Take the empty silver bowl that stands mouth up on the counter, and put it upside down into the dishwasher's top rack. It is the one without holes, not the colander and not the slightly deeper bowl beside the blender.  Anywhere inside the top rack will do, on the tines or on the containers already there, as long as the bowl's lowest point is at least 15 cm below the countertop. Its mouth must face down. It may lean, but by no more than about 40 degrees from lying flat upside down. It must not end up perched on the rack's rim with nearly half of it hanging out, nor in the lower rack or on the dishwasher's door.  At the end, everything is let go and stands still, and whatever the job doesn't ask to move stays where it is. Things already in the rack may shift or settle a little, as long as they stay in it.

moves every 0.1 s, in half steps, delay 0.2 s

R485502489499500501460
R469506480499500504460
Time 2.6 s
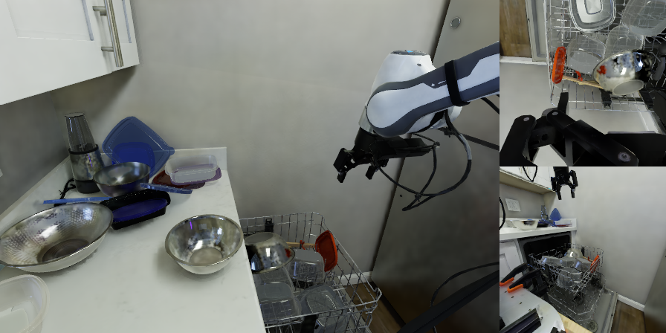C525 R576588417493597523403499475088e622492295

R440512459492500517460
R415516444489502530467
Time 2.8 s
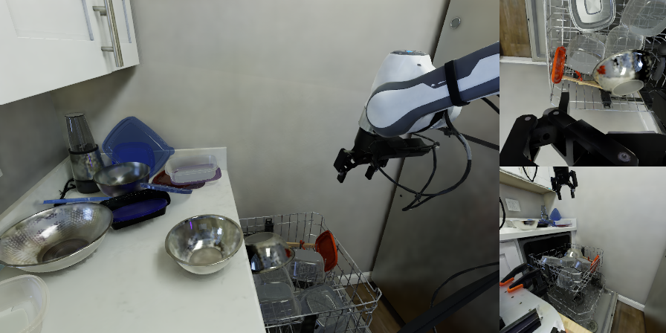C525 R575588416493597523403499474077e622492295

R402518435482502546476
R404518433481502556486
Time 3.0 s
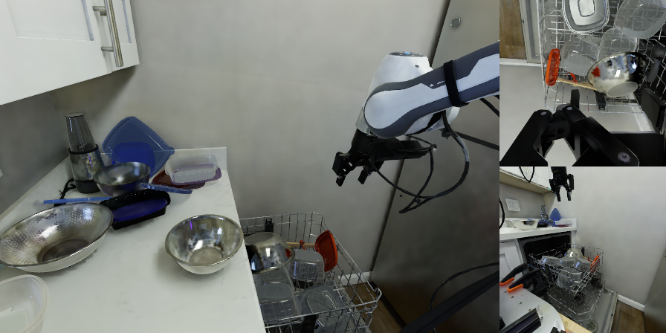C525 R569589413488597520404493475059e623492295

R408516435479500562495
R411516437479500565500
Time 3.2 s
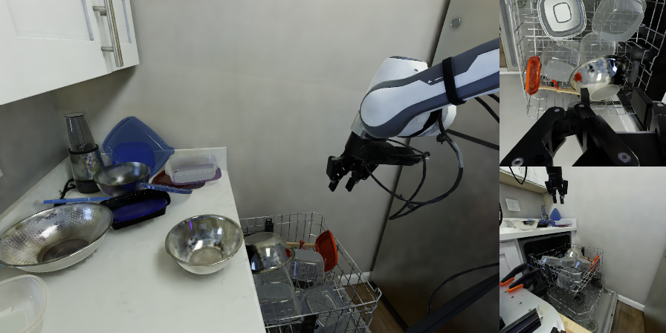C525 R561591408475596515405479476043e625492296

R410514439479498565500
R407516442479498565500
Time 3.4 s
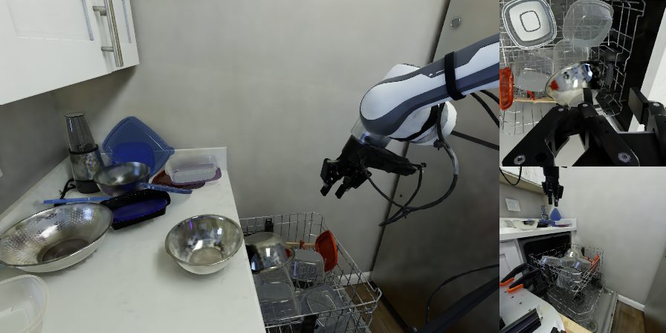C525 R553593403460591509410462479044e628492297

R404518445479500565500
R404522450479500565500
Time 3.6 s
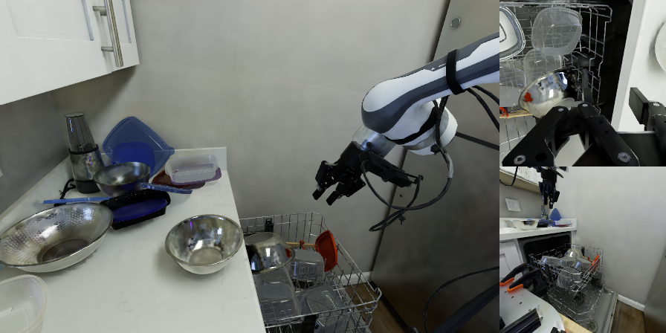C525 R546594398445583503418446481044e631492300

R403528458479500562500
R404530463480500560500
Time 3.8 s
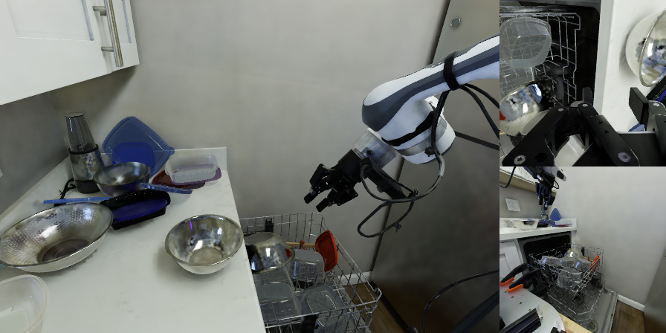C525 R539595394431572498429431486044e632491304

R401532472482500552500
R400532479486500544500
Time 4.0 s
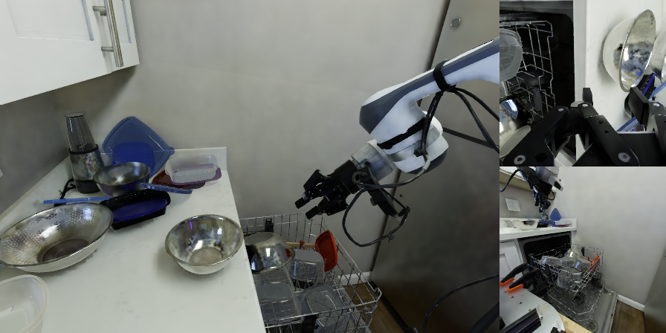C525 R531598390420560495440420490044e631491309

R415528492491500530500
R428524505497498519500
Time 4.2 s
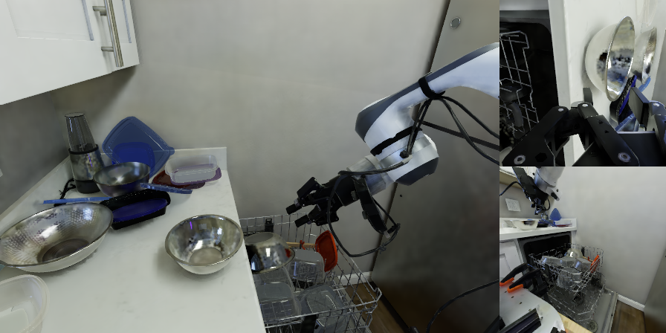C525 R525600386413549492451413495044e627491314

R452512513500498508500
R471502517
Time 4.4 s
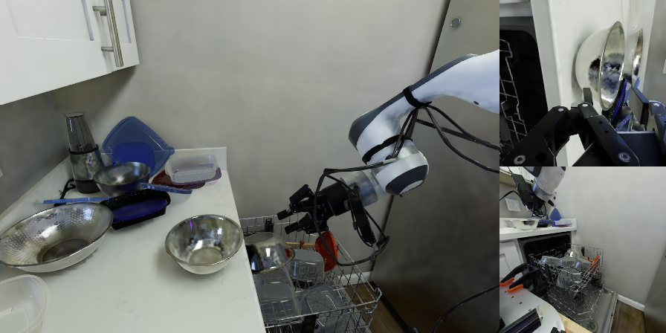C525 R519603384411545491456411496044e622491318

R484494515
R489490512
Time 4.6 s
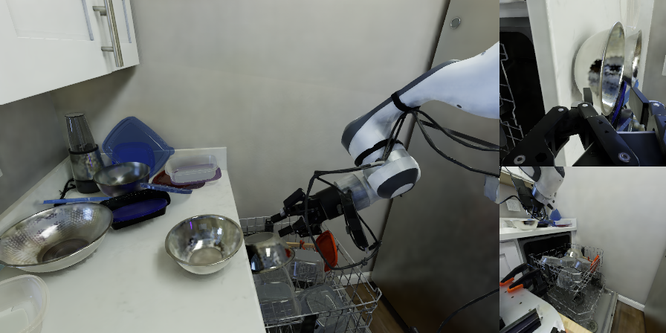C525 R517604385411545490456410496044e619491320

R492490509500502506500
R495494509
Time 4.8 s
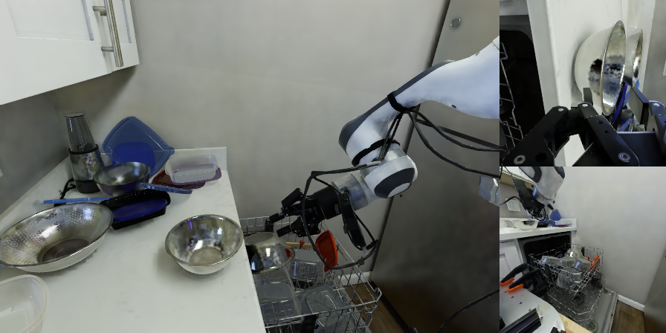C525 R517604386411544490456410496044e618491320

R497498506
hold
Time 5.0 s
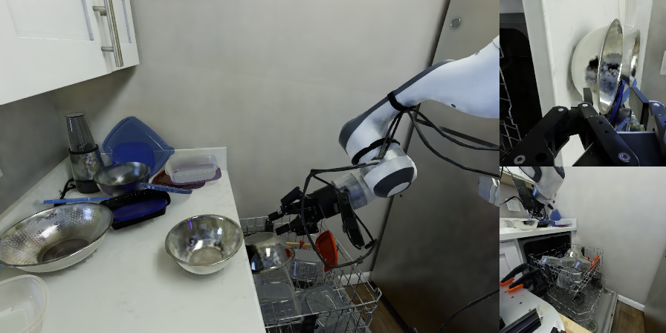C525 R516603386410543491457410496044e618491321

hold
hold
